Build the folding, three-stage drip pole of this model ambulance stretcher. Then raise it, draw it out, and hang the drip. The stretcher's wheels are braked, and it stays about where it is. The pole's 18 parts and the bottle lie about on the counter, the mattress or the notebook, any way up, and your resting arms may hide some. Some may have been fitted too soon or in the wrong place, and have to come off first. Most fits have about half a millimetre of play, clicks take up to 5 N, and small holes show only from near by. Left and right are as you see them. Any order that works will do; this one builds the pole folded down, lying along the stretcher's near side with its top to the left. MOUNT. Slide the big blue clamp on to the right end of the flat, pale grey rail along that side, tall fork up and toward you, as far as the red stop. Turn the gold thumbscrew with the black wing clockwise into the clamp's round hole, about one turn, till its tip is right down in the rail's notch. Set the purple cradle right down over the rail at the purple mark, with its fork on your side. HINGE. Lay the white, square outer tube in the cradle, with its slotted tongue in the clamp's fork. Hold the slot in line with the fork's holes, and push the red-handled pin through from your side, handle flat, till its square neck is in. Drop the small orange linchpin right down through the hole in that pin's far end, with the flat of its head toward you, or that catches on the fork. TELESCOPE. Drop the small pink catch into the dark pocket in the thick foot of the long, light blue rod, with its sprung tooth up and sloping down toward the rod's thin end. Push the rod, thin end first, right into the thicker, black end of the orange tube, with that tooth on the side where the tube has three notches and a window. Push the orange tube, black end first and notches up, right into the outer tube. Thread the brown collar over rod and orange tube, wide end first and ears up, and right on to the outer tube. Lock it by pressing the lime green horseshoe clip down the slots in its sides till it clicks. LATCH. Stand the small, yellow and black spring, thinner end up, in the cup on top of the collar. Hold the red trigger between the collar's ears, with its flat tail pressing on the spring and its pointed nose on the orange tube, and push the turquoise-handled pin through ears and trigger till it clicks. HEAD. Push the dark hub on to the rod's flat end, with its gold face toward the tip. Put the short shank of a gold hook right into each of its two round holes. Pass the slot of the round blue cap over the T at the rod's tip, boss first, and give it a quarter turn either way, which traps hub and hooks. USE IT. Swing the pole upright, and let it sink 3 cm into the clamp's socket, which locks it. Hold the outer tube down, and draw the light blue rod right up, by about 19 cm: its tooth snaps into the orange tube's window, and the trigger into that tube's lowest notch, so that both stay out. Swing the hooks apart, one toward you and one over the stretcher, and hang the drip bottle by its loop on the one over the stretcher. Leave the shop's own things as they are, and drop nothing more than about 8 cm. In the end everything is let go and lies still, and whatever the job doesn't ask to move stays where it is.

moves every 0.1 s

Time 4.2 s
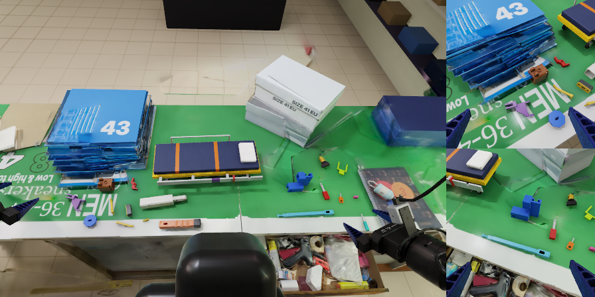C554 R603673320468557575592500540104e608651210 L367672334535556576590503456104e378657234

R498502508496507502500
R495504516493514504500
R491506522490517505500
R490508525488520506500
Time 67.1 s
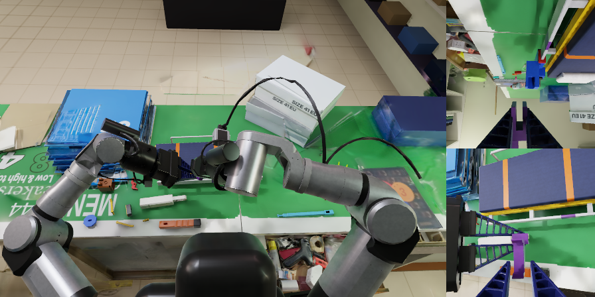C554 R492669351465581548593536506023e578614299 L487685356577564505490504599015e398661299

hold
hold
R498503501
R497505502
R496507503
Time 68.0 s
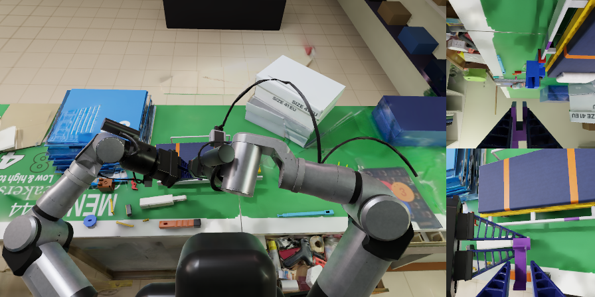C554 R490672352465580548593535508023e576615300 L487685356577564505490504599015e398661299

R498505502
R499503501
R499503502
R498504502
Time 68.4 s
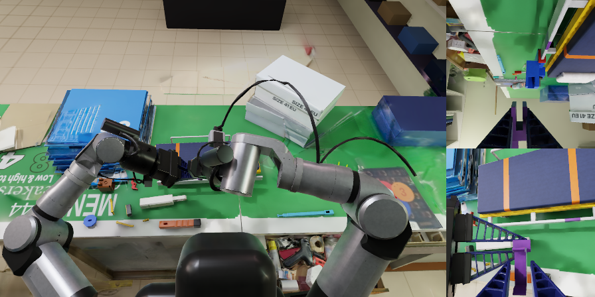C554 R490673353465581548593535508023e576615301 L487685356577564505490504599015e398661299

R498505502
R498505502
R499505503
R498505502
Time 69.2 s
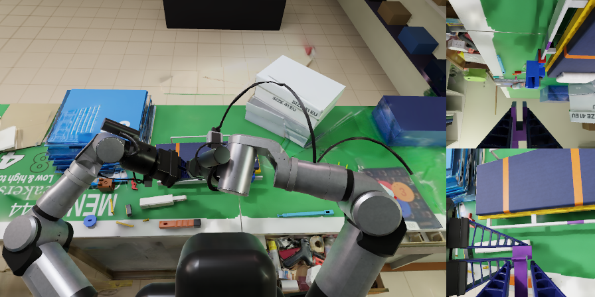C554 R489676355466581548593535508018e574616302 L487685356577564505490504599015e398661299

R500501501500500500477
R499501500500500500489
R499500500500500500489
R499500500500500500489
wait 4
L501500500500500500514
L501500500500500500509
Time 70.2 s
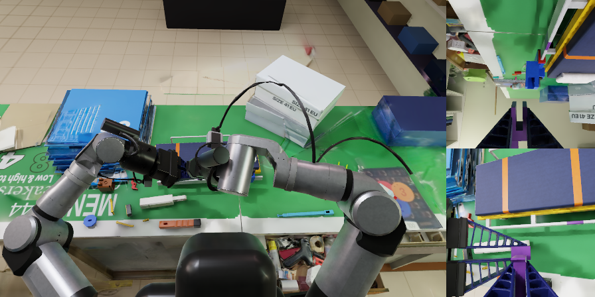C554 R489676355466581548593535508012e574616302 L487685356577564505490504599016e398661299

L501500500500500500506
hold
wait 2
L490492500
L480484499
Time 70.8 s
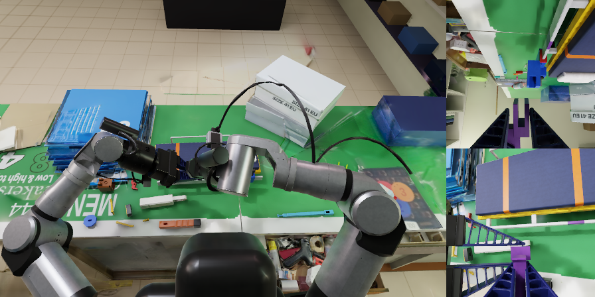C554 R488676355466581548593535508012e574616302 L485684356577564505490504599023e397660299

L475479500
L476480500
L486488501
L495495501
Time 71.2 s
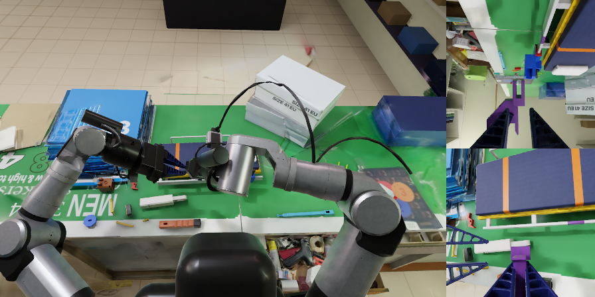C554 R488676355466581548593535508012e574616302 L478677356577564505490504599023e395657297

hold
hold
R506506505501501495490
R512512510502501491490
R520522517502500487490
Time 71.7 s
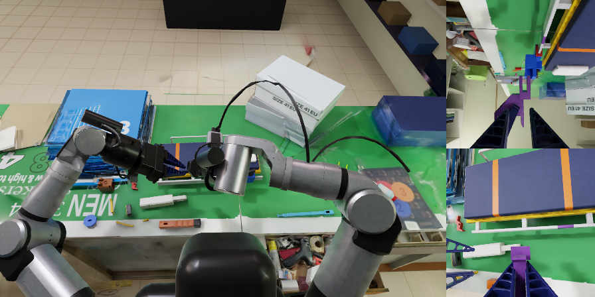C554 R491679356471582550595529507012e572616303 L478677356577564505490504599023e395657297

R526529523503500485490
R525533522502501486490
R521532518502500487490
R515528512502500490490
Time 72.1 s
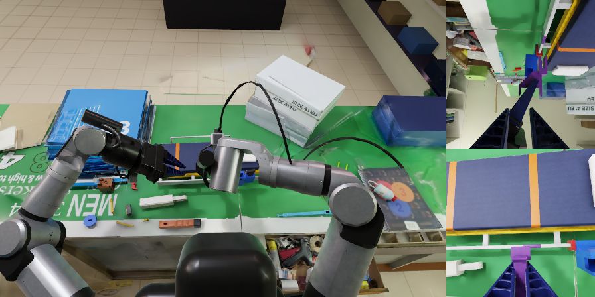C554 R501691366489584554599509507012e568619307 L478677356577564505490504599023e395657297

R510526507501500491490
R504522503500499495490
R502519501
R501511500
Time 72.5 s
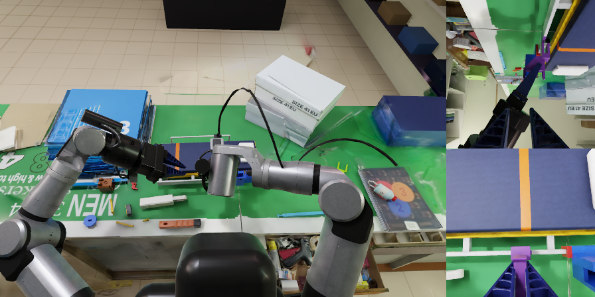C554 R503699368493584554600503508012e565621309 L478677356577564505490504599023e395657297

R500505499
hold
hold
R499503499
R499505499
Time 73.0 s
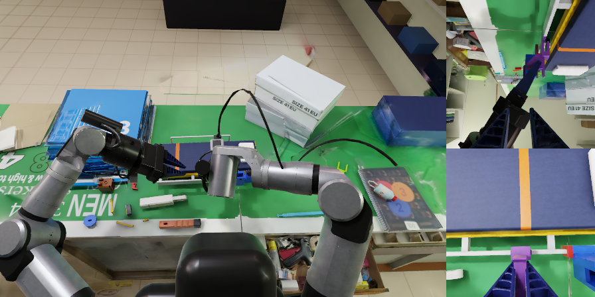C554 R503700368493584554600503508012e565621309 L478677356577564505490504599023e395657297

R500505499
R500503499
R499502499
hold
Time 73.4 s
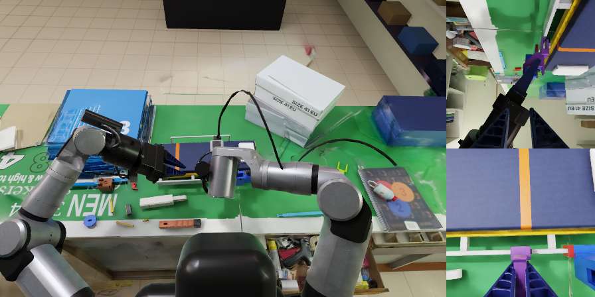C554 R503701367493584554600503508012e565621309 L478677356577564505490504599023e395657297

hold
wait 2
R500500499500501499490
hold
hold
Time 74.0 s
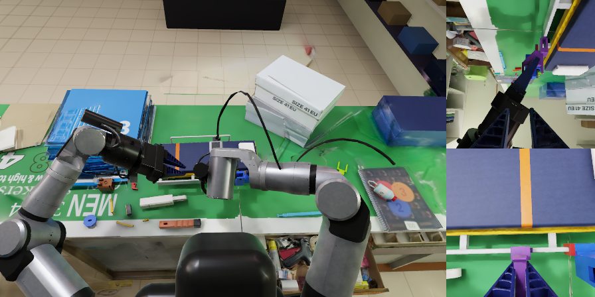C554 R502701367494584554600502508012e564621309 L478677356577564505490504599023e395657297

hold
R501501500
R501503500
R500504500
R500503499
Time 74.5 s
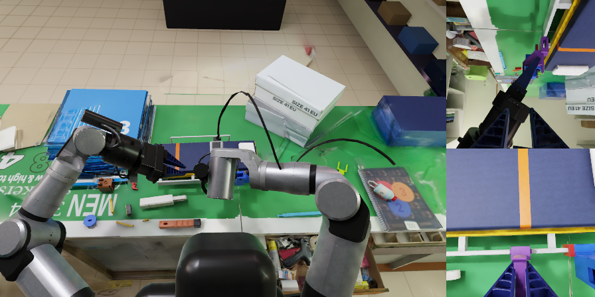C554 R503702367495584554600502507012e564621309 L478677356577564505490504599023e395657297

R500502499
hold
R500501500
R500503500
R500504500e501507505
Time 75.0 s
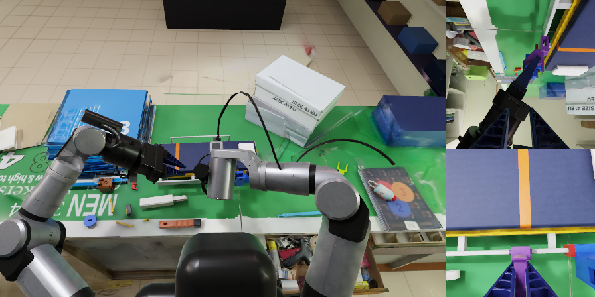C554 R503702367495584554600502507012e564622309 L478677356577564505490504599023e395657297

R500503500e501507505
hold
hold
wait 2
R499501500
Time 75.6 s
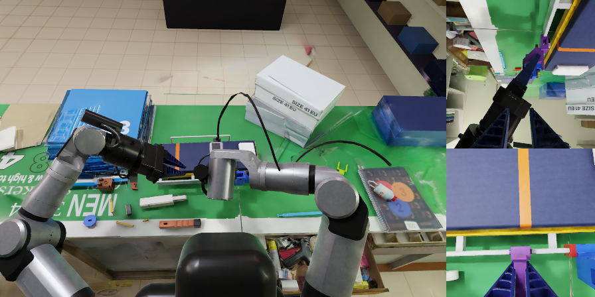C554 R503703367495584554600502507012e564623311 L478677356577564505490504599023e395657297

R499503500
R500505500
R500504500
R500504500
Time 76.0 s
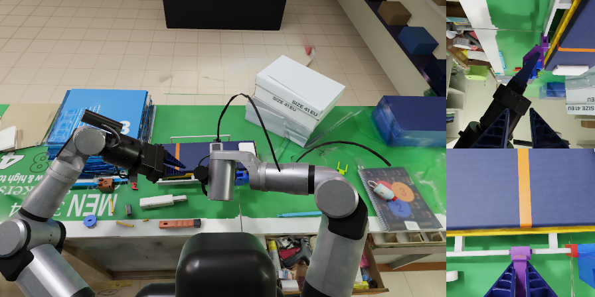C554 R503704367495584554600502507012e564624311 L478677356577564505490504599023e395657297

R500505500
R500506500
R500504500
hold
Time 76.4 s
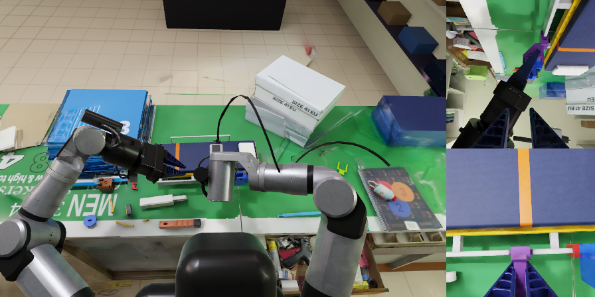C554 R503705367495584554600502507012e564624311 L478677356577564505490504599023e395657297

R500501500500500500514
R500501500500500500508
R500501500500500499505
hold
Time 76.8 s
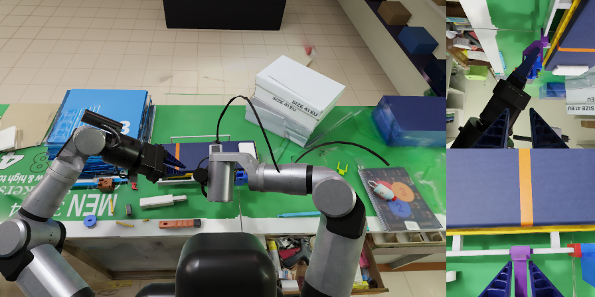C554 R502706367495584554600502507020e564624311 L478677356577564505490504599023e395657297

Re502504502
Re503504502
hold
hold
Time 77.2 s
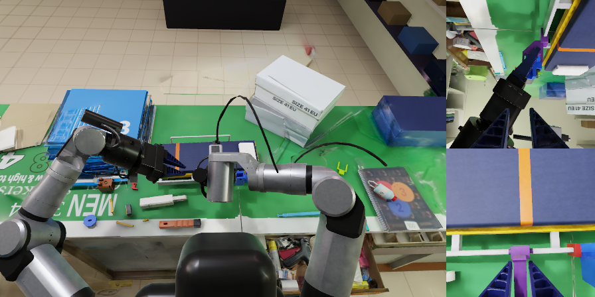C554 R503706367495584554600501507020e564625312 L478677356577564505490504599023e395657297

hold
hold
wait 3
R501490497 L488508499500499504500
R501480494 L475516497500498509500
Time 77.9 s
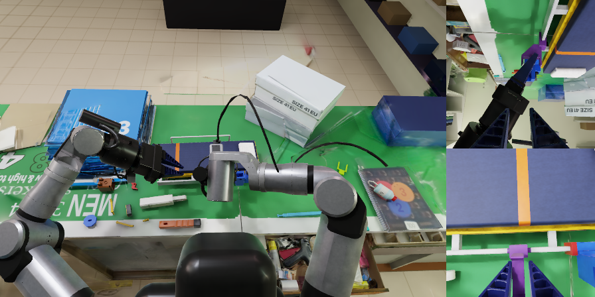C554 R503704367496584554600501507020e565624311 L474679356574567506489503599023e394656295

R499477494 L457525494499498512510
R499481495 L446530492499499513510
R500490497 L442538493499498513515
R499496499 L445542494499497512510
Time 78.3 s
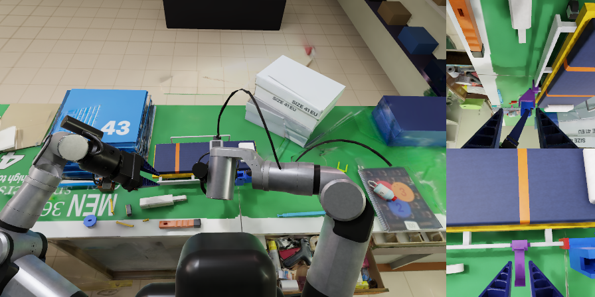C554 R503698365495584554600501507020e566622309 L453691353561579508486501599038e389655288

L457551494498498512512
L469557495498498511507
L486554496498499508500
L496548497499499507500e499518500
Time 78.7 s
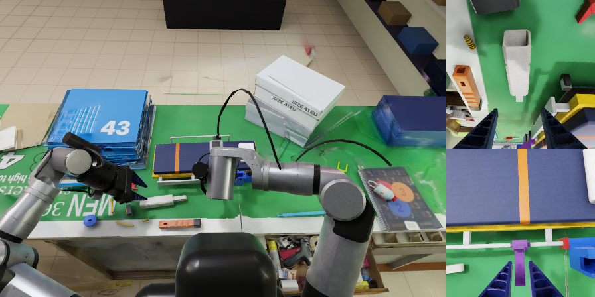C554 R503697365495584554600501507020e566622309 L441713352549587508482500598047e386658284

L503536499500500505500e501517503
L506525499
L504512500
L502506498
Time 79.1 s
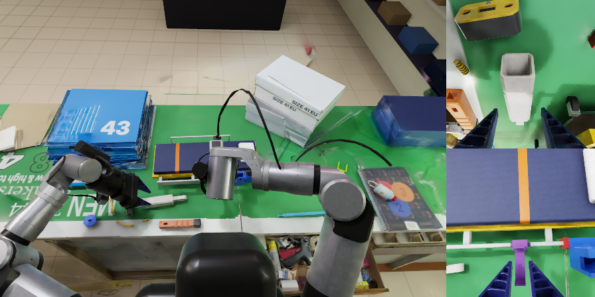C554 R503697365495584554600501507020e566622309 L443721352546588508483500598047e386663285

hold
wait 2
L504508500
L507513501500500501500
L508514500
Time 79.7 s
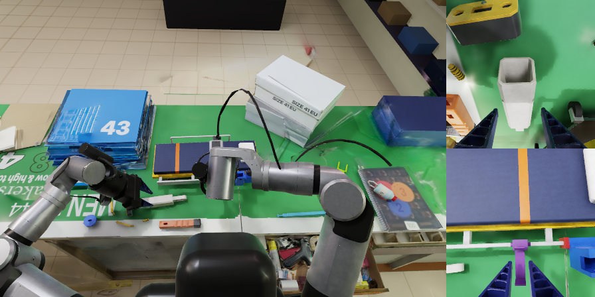C554 R503697365495584554600501507020e566622309 L444724352545589509482499598047e386664285

L507510500
L504506500
L503506500
L503506500
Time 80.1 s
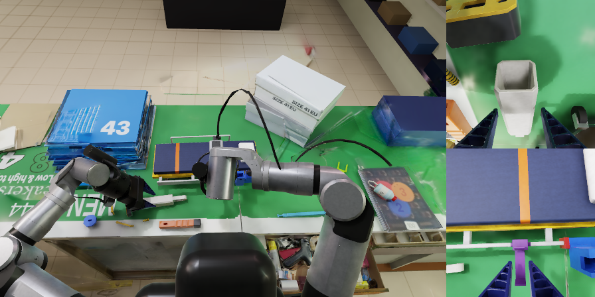C554 R503697365495584554600501507020e566622309 L446727352545589509483499598047e386665286

L503506499
L503506500
L504506500
L504506500
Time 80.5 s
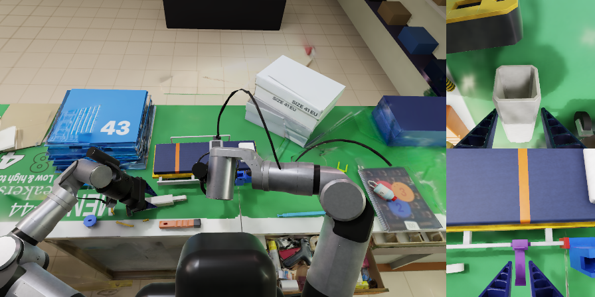C554 R503697365495584554600501507020e566622309 L447729353545589508483500598047e387666286

L502504500
L501502499499500500460
L500501500500500500460
L500501500500500500467
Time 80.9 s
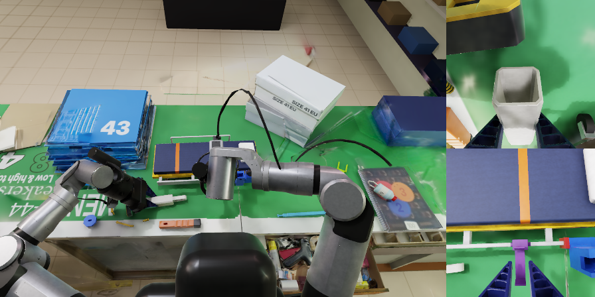C554 R503697365495584554600501507020e566622309 L447730352545589508483500598032e387667287

L500500500500500500470
L500500500500500500469
L500500500500500500469
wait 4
R508491497498500499500 L501485500
R516482494497501497500 L502470500
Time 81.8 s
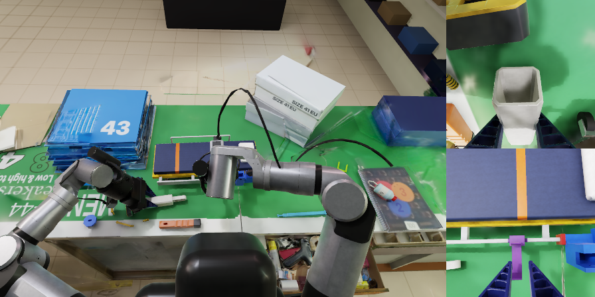C554 R505696364497585552600499507020e567621308 L447727352545589507482501598032e387665287

R532476489496503496500 L513450498502500499490
R544477482495502495500 L524441495503500498490
R550487481495502495500 L532437494503502497490
R548497480495502495500 L535439494502502498490
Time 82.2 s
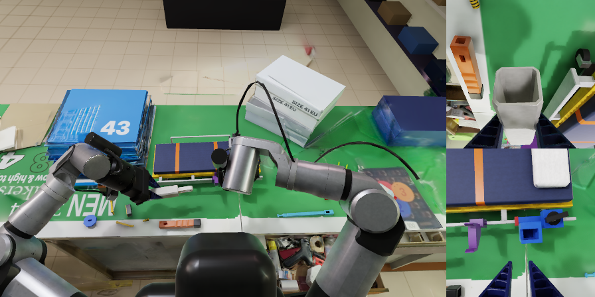C554 R523688357504589546600493504020e577618303 L457704350547588509482500598032e389658289

R541507482495502495500 L541442497501503498490
R533512486495502495500 L546445500502504498490e527490530
R522515490496501496500 L551458508501503499490e536492536
R515515494497501497500 L554468513501503500490
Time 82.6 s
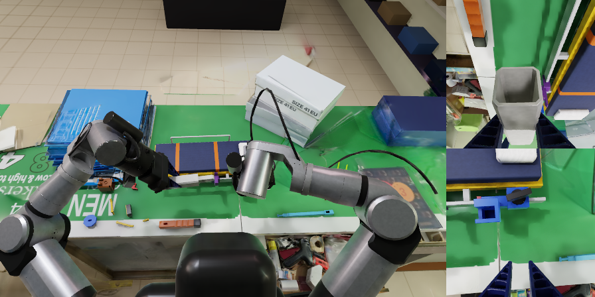C554 R534692352511591541599487503020e584619300 L476686351549587507486499599032e401654301

R508509497 L553490519501503501490
R504503500 L551506525501503502490
L541520524
L533521521500501501490
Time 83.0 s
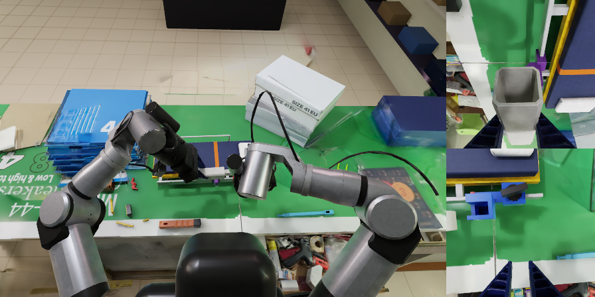C554 R535694351512591540599486503020e584620301 L494688359547588506490498599032e417653312

L517521514
L509518507
L502511504
L501504501
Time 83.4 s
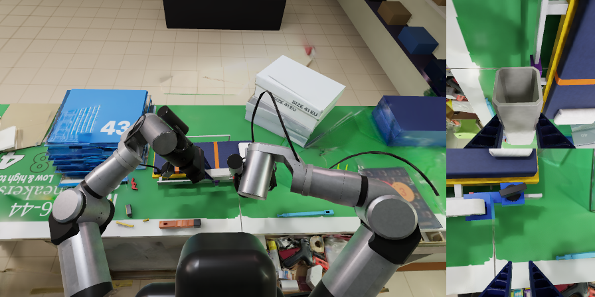C554 R535694351512591540599486503020e584620300 L498696363546589506490498600032e421656314

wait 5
L501500500
L500501499
hold
hold
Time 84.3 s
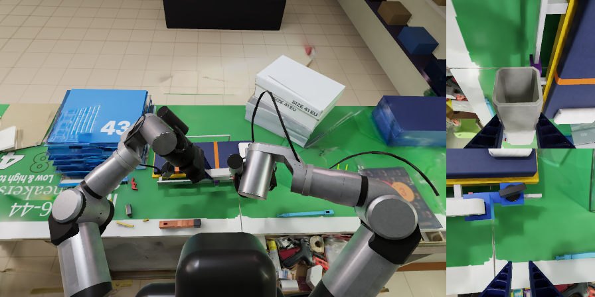C554 R536694351512591540599486503020e584620300 L498696363546588506490498600032e421656314

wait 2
L500501500
L499502500
L499502500
hold
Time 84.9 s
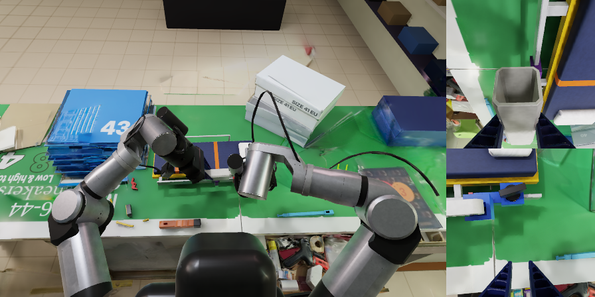C554 R536694351512591540599486503020e584620300 L498696363547588506490498599032e421657314

L500503500
L500505500
L500505499
L500505499
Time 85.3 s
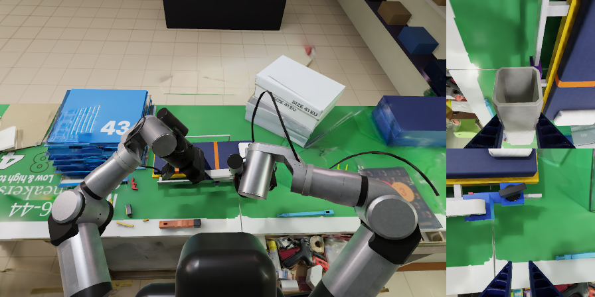C554 R536694351512591540599486503020e584620300 L498697363547588507490498599032e420657314

L499506500
L499506500
L498505499
L498504499
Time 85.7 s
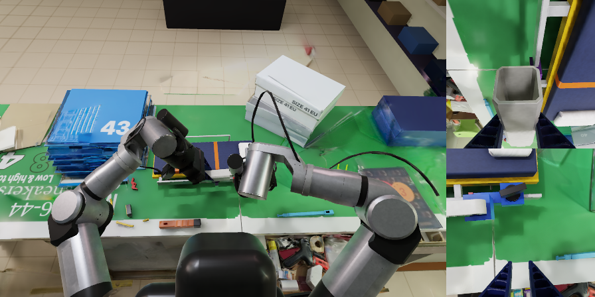C554 R536694351512591540599486503020e584620300 L499698363547588507490498599032e420658314

L499503499
L499503499
L498503499
L498503500
L499503500
L499502499
hold
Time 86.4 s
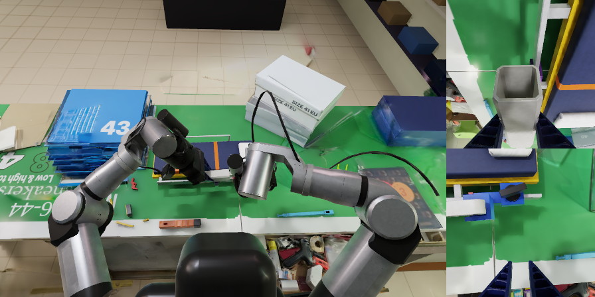C554 R536694351512591540599486503020e584620300 L498698363547588506490498599032e420658314

hold
hold
L502497501
L502497501
L502499501
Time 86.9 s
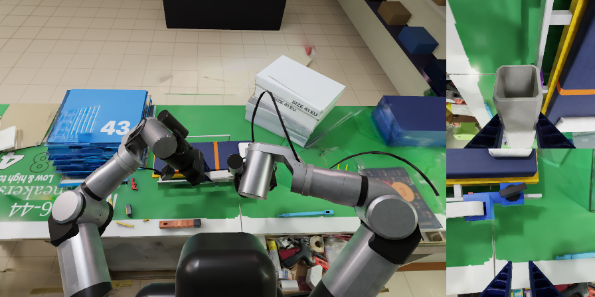C554 R536694351512591540599486503020e584620300 L498699363546589506490498599032e420658314

L501502501
L500504500
L500505500
L500506500
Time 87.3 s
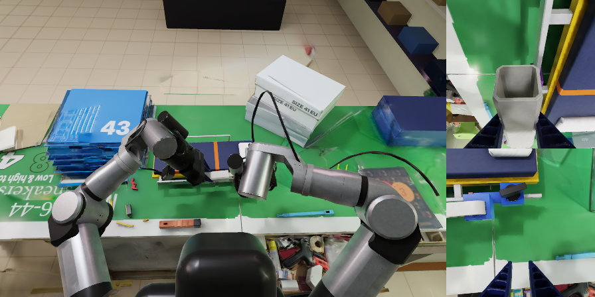C554 R536694351512591540599486503020e584620300 L498700363547588506490498599032e420659314

L500506500
L500504500
hold
L500501500500500500514
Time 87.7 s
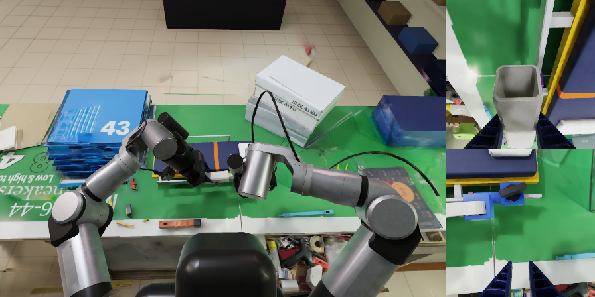C554 R536694351512591540599486503020e584620300 L498701363547588506490498599032e420659314

L500501500500500500508
L500501500500500500506
hold
hold
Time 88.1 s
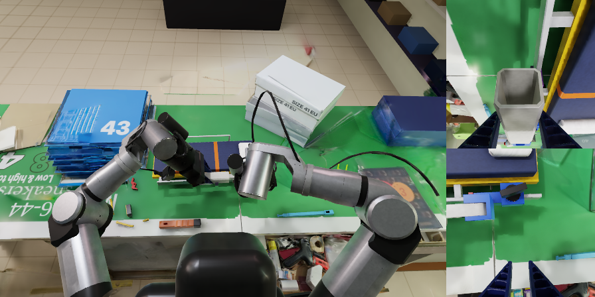C554 R536694351512591540599486503020e585620300 L498701363547588506490498599040e420659314

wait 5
R512505501498500501500 L497490500
R524509503497499501500 L495480499
R543516505494500501500 L495476500
R553520506492499502500 L495479501
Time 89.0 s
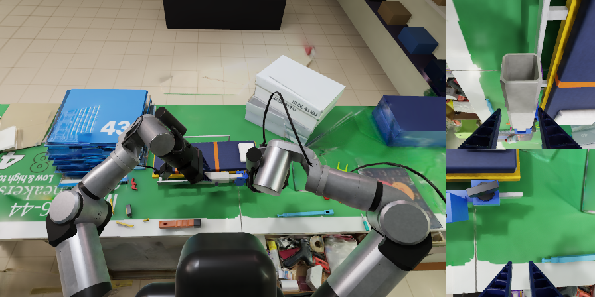C554 R548698353510593534599488506020e593624298 L497695362546588506490498600040e420656313

R559522506492500503505 L497488501
R558522506492500503505 L499495501
R559522507491500502507
R560522507491500502505
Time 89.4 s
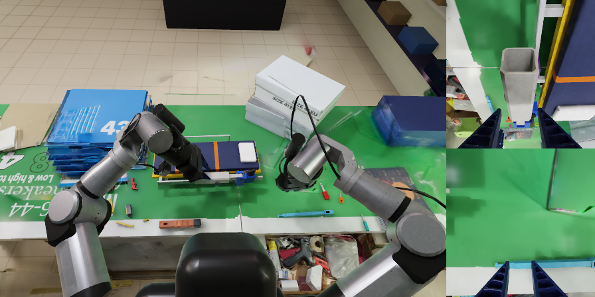C554 R572707356506597523599491510026e604631292 L496693363547588506490498600040e420655313

R560521507492500503507
R560521507492501503505
R557520507492501502505
R555520506492501502500
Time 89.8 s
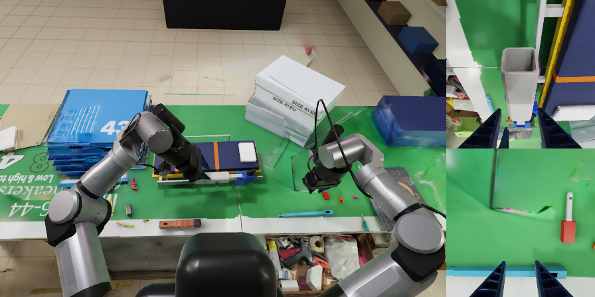C554 R596715359502599512599496513033e607637293 L496693362547588506490498600040e420655313

R545517506494500502500
R540514505495501501500
R528509504496501501500
R521507503497501501500
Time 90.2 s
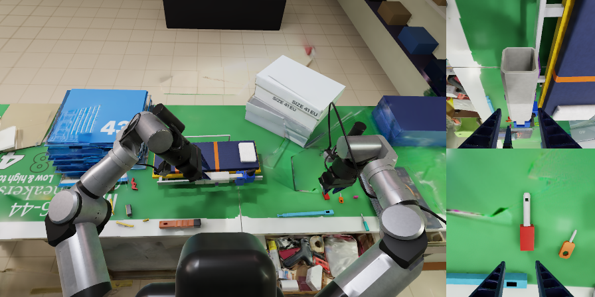C554 R610721361500600505599499514034e605641298 L496693363547588506490498599040e420655313

R509504501
R502501500
hold
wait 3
R498504501
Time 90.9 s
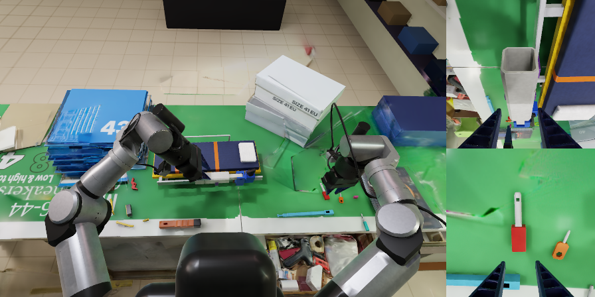C554 R612721361500600504599499513034e604642299 L496693363547588506490498599040e420655313

R499508501
R499509501
R499508500499500500500
R499508500
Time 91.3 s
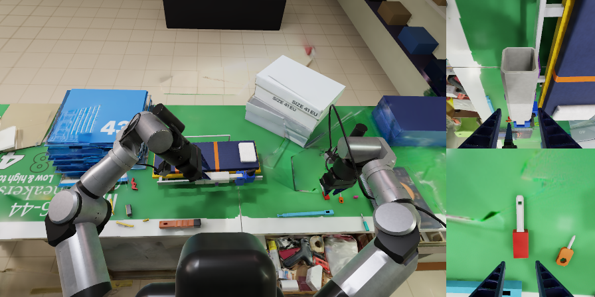C554 R611724361500600504599500513034e604643300 L496693363547588506490498599040e420655313

R500507500
R501506500
R500506500
R499505500
